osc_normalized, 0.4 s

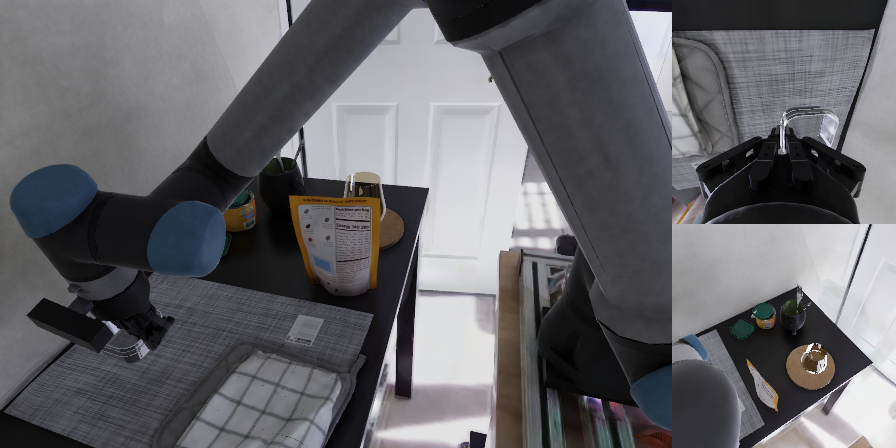R 607 163 60, 12 -24 -96, 99 -5 14, 6. Camera 173 506 536, 30 -79 -54, -94 -32 -6

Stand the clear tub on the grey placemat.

[-0.001, -0.012, -0.002, -0.004, 0.000, -0.002, 1.00]
